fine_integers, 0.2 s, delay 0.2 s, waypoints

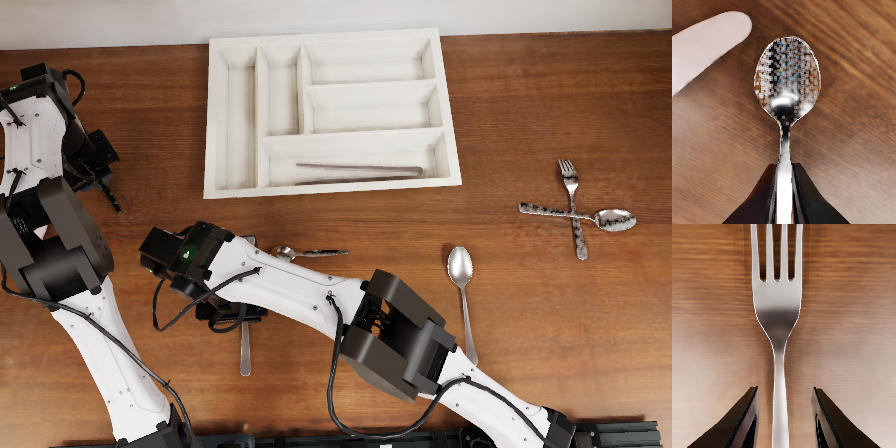R 217 169 38, -3 -5 -100, 2 -100 5, 31. L 455 428 22, -1 3 -100, 56 -83 -3, 10. Camera 18 28 898, 37 -1 -93, -3 -100 0
21699,16874,3770,30938,341,-397,3120,45529,42781,2236,-29751,-9111,23,975

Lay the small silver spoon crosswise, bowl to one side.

23289,12060,8701,31234,-2117,-201,3232,44802,39536,9854,-30501,-6221,-1269,0
